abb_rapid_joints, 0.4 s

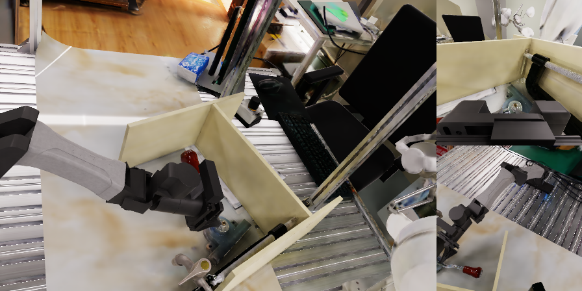R joints -12 159 131 11 -7 -2, 718 -132 45, 95 -7 -29, -8 -100 -1, 30. Camera 325 -509 765, 45 57 -68, 89 -30 34
MoveAbsJ [-12.0,158.7,130.8,10.8,-7.3,-1.9], vmax, fine, tool0;
g_MoveTo 29.6;

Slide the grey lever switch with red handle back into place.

MoveAbsJ [-12.2,159.8,131.5,13.4,-5.6,-1.3], vmax, fine, tool0;
g_MoveTo 30.0;
